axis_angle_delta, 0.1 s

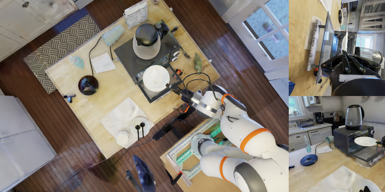R 481 -49 144, 89 31 -32, 30 12 95, 3. Camera 493 142 1126, 3 -3 -100, -62 -78 1

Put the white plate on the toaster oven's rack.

position: 6.7 -1.8 -1.2; rotation: -0.14 0.82 0.56 1.7; gripper: 0.0
